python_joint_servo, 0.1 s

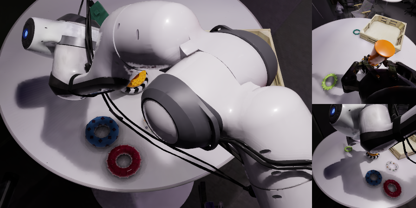R joints 28 49 11 -82 -54 106 -51, 630 266 110, 27 -66 -70, -91 -42 4, 61. Camera -44 265 979, 51 -5 -86, -10 -100 0
arm.servo_j([0.496, 0.851, 0.197, -1.431, -0.939, 1.846, -0.890])
arm.gripper.move(0.061)

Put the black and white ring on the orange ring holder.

arm.servo_j([0.497, 0.891, 0.188, -1.424, -0.951, 1.902, -0.834])
arm.gripper.move(0.020)
